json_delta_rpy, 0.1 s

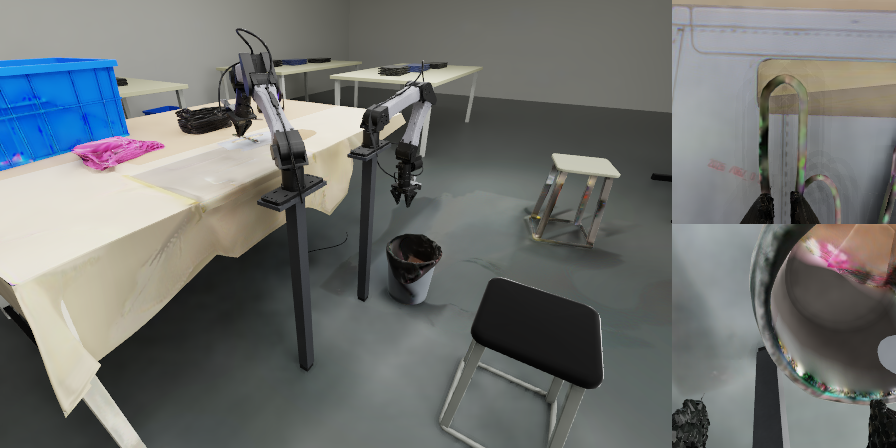R -70 -454 453, -7 3 -100, -95 30 7, 60. L 510 -48 786, 37 -3 -93, -11 -99 -1, 10. Camera -564 879 1143, 47 -73 -50, -84 -54 0

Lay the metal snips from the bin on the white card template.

{"left": {"position": {"x": -0.2, "y": 0.0, "z": -2.0}, "grip": 0.02}}
